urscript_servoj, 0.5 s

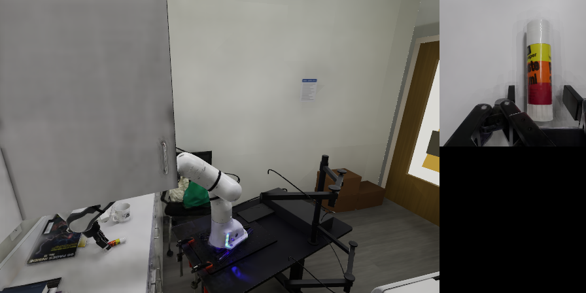R joints 2 51 -30 -85 12 107 -35, 547 -260 24, -44 -3 -90, -9 100 1, 59. Camera 563 863 857, -51 -81 -29, -84 54 0
servoj([0.0309, 0.8844, -0.5216, -1.4813, 0.2023, 1.8731, -0.6109])
rq_move(85)

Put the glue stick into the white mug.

servoj([0.0368, 0.8709, -0.5197, -1.5149, 0.1986, 1.9126, -0.5949])
rq_move(87)
